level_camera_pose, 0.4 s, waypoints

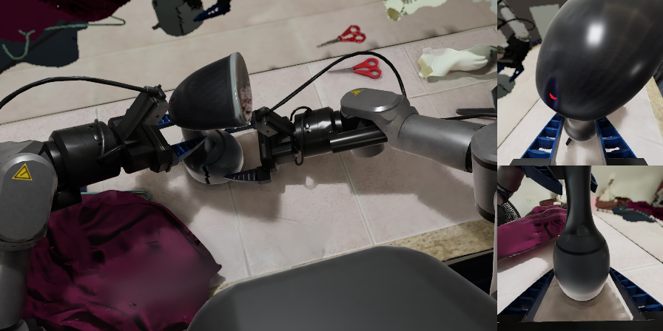R -43 693 323, -93 35 -8, -8 2 100, 99. L -101 574 316, 75 44 50, 56 0 -83, 46. Camera 741, 0 92 39, 100 0 0
R489673331407535492492502600099 L475644329575544550556500417046

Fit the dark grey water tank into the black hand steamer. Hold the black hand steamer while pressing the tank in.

R487673330407534491492502600058 L474644329574544551556500417000
